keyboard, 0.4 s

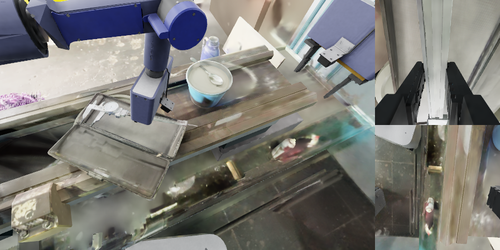R 311 281 297, -16 98 -9, -47 0 88, 82. L -76 411 265, -18 98 -10, -22 -13 -97, 15. Base. Head -6 60. Camera 491, 6 86 51, 100 -7 0

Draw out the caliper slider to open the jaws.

R> a71 r2 w2 k3 q12 j3 x9 L> d18 r13 s16 i1 e16 l1 x15
